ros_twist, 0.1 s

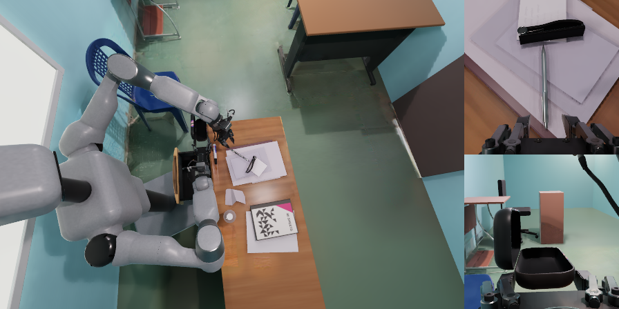R 455 161 372, 34 92 -18, 94 -34 0, 63. L 585 45 347, 21 -37 -91, -88 -48 -1, 37. Camera 424 -282 1364, 13 26 -96, 90 -44 1

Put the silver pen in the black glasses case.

right_twist: {linear: {x: 0.000, y: 0.000, z: 0.000}, angular: {x: 0.00, y: 0.00, z: 0.00}}
right_gripper: {position: 0.050}
left_twist: {linear: {x: -0.001, y: -0.008, z: 0.000}, angular: {x: 0.00, y: 0.00, z: 0.00}}
left_gripper: {position: 0.036}
